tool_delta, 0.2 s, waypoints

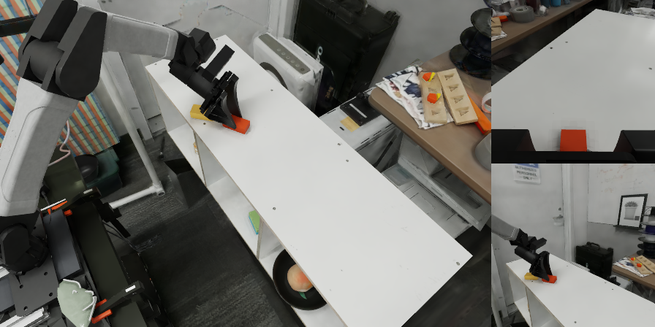R -27 573 517, 79 47 -38, -43 0 -90, 28. Camera 897, 0 83 56, 100 0 0

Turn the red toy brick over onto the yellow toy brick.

R504501497501499500472
